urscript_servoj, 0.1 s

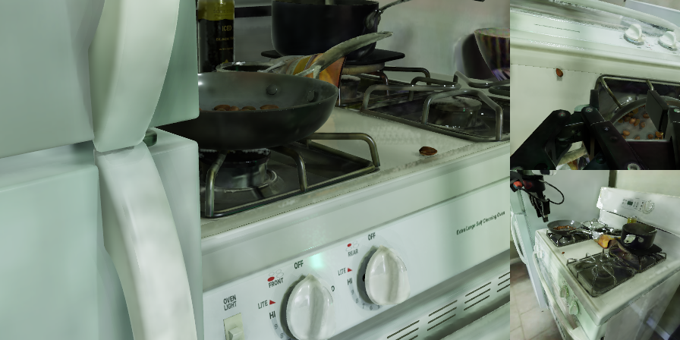R joints 12 -29 12 -144 16 125 8, 390 208 181, 13 19 -97, -12 98 17, 51. Camera 59 774 209, 69 -65 -30, -68 -73 0
servoj([0.2010, -0.5103, 0.2154, -2.5104, 0.2798, 2.1843, 0.1368])
rq_move(108)

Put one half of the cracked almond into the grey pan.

servoj([0.1907, -0.3822, 0.1938, -2.4943, 0.2062, 2.2331, -0.0024])
rq_move(141)
